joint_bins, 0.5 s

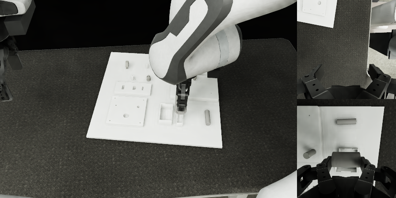R joints 5 4 13 -148 -4 154 76, 429 -115 94, 3 0 -100, -98 18 -3, 54. L joints 1 -40 1 -154 0 111 46, 323 255 296, -4 -1 -100, -100 -1 4, 85. Camera -124 14 706, 67 -4 -74, -8 -100 -1

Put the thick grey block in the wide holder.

134 138 128 136 122 129 138 43 128 128 128 128 128 128 128 255
